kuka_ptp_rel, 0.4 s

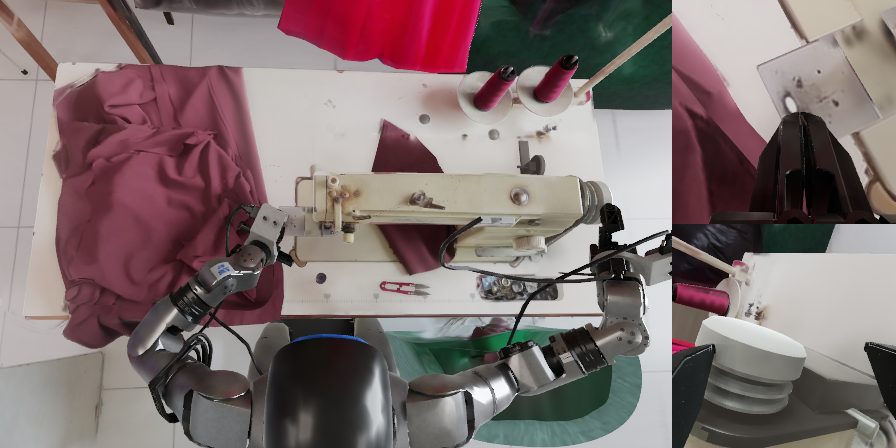R joints -24 -56 -63 28 94 60 -45, 266 -481 185, 74 -39 -55, -67 -34 -66, 82. L joints -33 52 -36 -19 -75 46 33, 291 85 12, 59 -33 -74, -44 -90 5, 0. Camera 130 28 859, 20 -6 -98, 0 -100 7

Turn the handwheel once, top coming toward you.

R: PTP_REL {A1 -10.24, A2 -8.03, A3 1.72, A4 7.77, A5 1.76, A6 3.15, A7 -8.31}
L: PTP_REL {A1 0.13, A2 -0.18, A3 0.08, A4 -0.11, A5 -0.28, A6 -0.05, A7 0.61}
